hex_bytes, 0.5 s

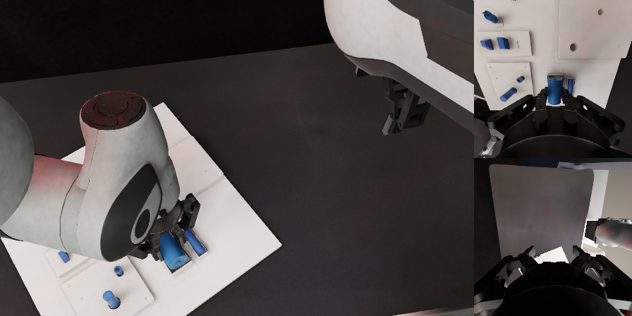R 173 482 381, 1 100 2, 23 2 -97, 85. L -114 741 289, 6 99 -8, 82 0 58, 30. Camera 797, 0 85 52, 100 0 0

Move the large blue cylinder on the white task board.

8008008008008008000008447FE8307FD840803FFD
